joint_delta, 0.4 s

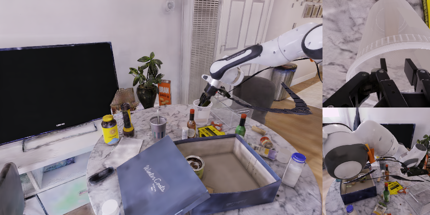R joints -35 65 23 -65 5 138 -75, 781 -218 103, 31 29 -91, -69 73 0, 32. Camera 265 607 583, 65 -62 -44, -70 -72 -2

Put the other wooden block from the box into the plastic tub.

R491476503478503496500501
